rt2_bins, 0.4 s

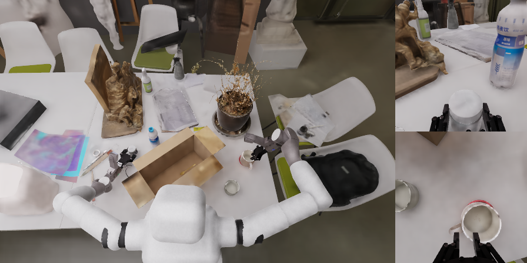R 432 -391 143, 4 35 -94, 95 -30 -7, 21. L 531 342 43, 88 -45 -18, -46 -89 0, 50. Camera -95 -42 1305, 52 -2 -86, -3 -100 1

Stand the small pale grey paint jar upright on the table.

0 128 128 128 128 128 128 177 128 128 126 128 128 128 227
